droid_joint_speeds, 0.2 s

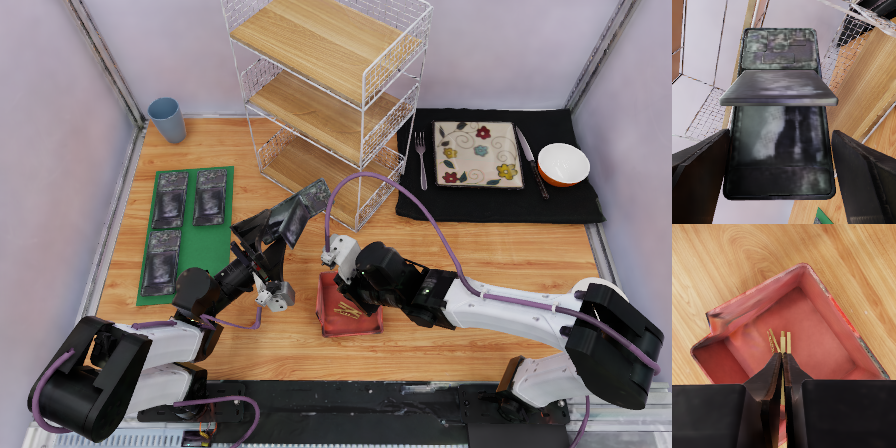R joints 59 80 43 -5 0 0, 192 6 100, 39 64 -66, 85 -52 0, 2. L joints -21 70 4 74 28 68, 284 142 192, 65 -75 11, -17 -29 -94, 75. Camera -162 5 971, 51 2 -86, 1 -100 -2

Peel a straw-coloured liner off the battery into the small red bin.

[0.00, 0.00, 0.00, 0.00, 0.00, 0.00, 1.00, 0.00, -0.01, -0.02, 0.01, -0.02, -0.05, 0.60]
